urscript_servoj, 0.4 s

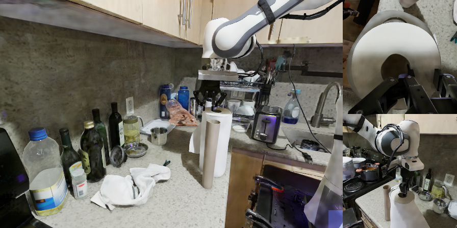R joints 6 -15 -17 -141 -6 127 55, 441 -95 273, 0 0 -100, 89 45 1, 30. Camera 221 561 486, 49 -81 -32, -85 -53 2
servoj([0.1004, -0.2630, -0.3015, -2.4525, -0.1050, 2.2104, 0.9607])
rq_move(168)

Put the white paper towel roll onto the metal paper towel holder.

servoj([0.0852, -0.2674, -0.2879, -2.4653, -0.1122, 2.2142, 0.9864])
rq_move(254)
